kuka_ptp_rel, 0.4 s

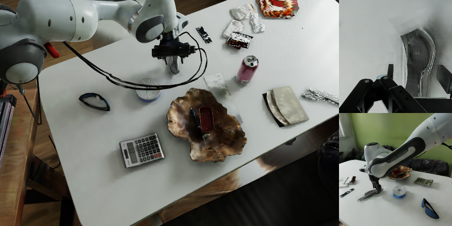R joints 27 70 3 -50 -11 130 -50, 726 372 30, 16 -3 -99, -98 11 -16, 65. Camera 648 -308 897, 4 45 -89, 100 -8 0

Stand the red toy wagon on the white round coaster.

PTP_REL {A1 -4.43, A2 -9.08, A3 0.95, A4 -9.57, A5 0.54, A6 1.20, A7 -4.25}
GRIP(64.1)
